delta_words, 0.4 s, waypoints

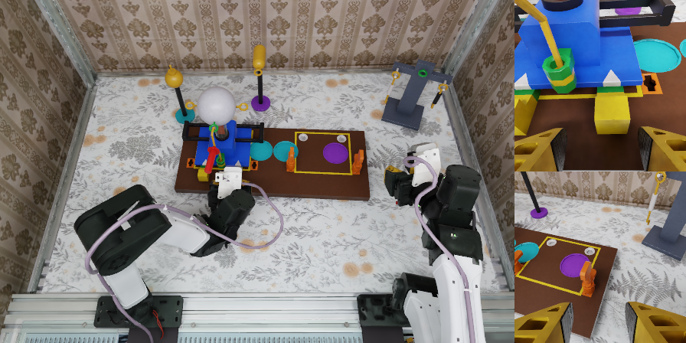R 295 756 435, -22 43 88, 97 0 24, 35. L -91 903 482, 3 42 91, 100 3 -4, 48. Camera 959, -2 87 50, 100 3 0

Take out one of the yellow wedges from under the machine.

R tipaway 0 open 1 L right 12 down 10 away 20 cw 2 open 1
